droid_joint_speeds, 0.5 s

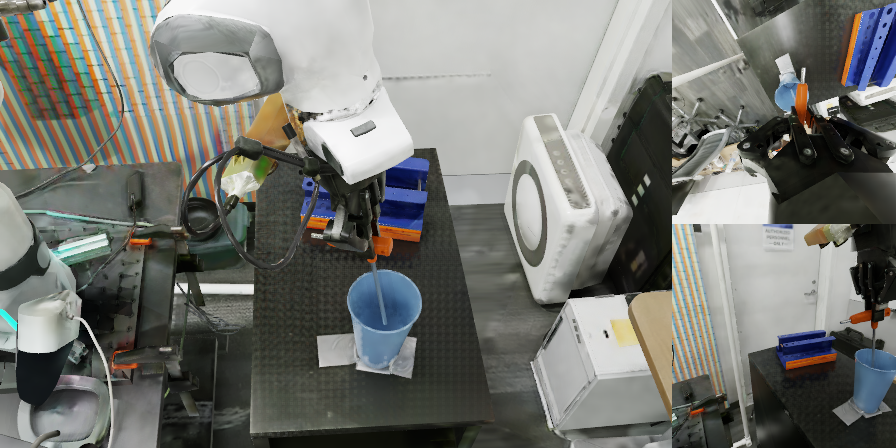R joints -9 -15 -3 -137 -5 135 13, 497 -116 237, 19 -8 -98, 37 93 -1, 19. Camera 437 -536 804, 4 62 -78, 100 -5 1

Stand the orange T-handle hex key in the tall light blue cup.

[-0.04, 0.03, 0.03, -0.22, -0.12, 0.38, 0.11, 1.00]
